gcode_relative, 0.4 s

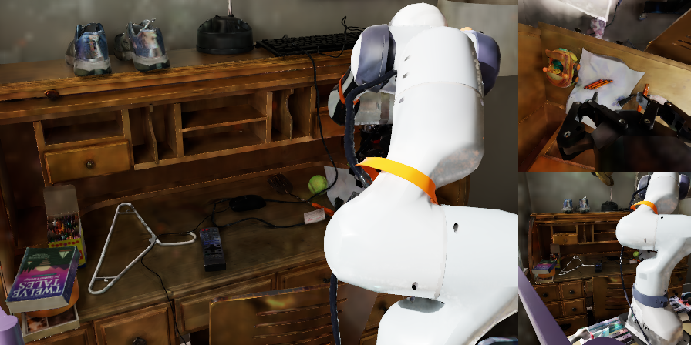R 547 -521 110, 5 -12 -99, -2 99 -12, 85. Camera -272 450 715, 73 -53 -43, -58 -81 0

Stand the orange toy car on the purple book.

G91 G1 X-64.3 Y-97.3 Z10.6 A-0.3 B-7.2 C-7.5 S84.6
